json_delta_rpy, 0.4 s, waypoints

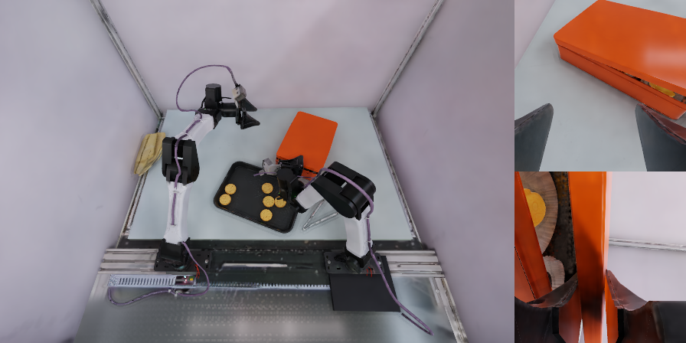R 396 -138 88, 97 -17 -17, 16 -8 98, 18. L 565 46 175, 17 -98 -14, -99 -17 1, 79. Camera -119 13 857, 51 3 -86, 1 -100 -3

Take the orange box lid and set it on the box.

{"right": {"position": {"x": -5.1, "y": 2.0, "z": 5.0}, "rotation": {"roll": -0.5, "pitch": -0.1, "yaw": 0.3}, "grip": 0.41}, "left": {"position": {"x": -0.2, "y": -0.1, "z": -0.1}, "grip": 1.00}}
